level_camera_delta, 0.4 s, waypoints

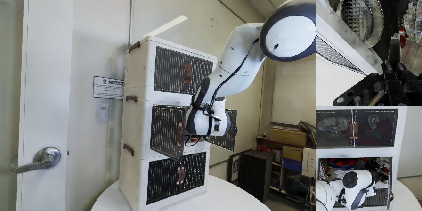R 249 191 879, 4 68 73, 20 -72 66, 10. Camera 536, 0 3 100, 100 -6 0

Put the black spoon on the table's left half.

R516494458489507509490
